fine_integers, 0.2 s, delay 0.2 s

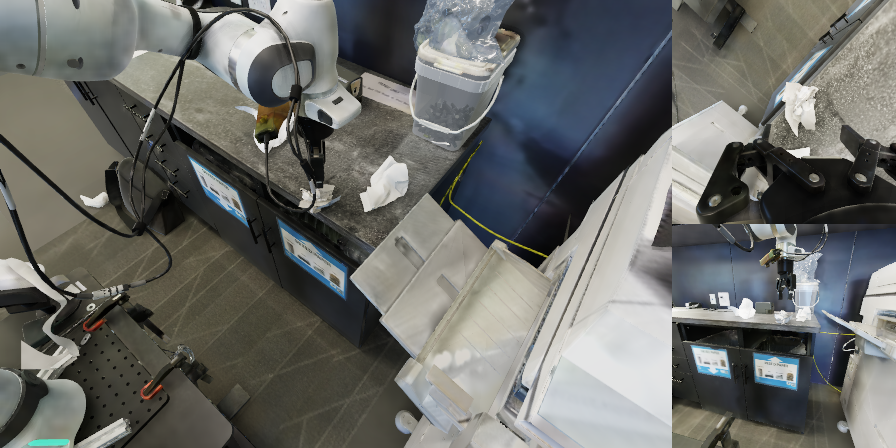R 666 -85 119, -1 1 -100, 73 68 0, 89. Camera 290 -459 636, 46 39 -80, 65 -76 0
66611,-8501,11915,-12508,-28691,-12,8860

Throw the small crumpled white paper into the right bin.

66529,-8243,4182,-12548,-28780,-45,8860
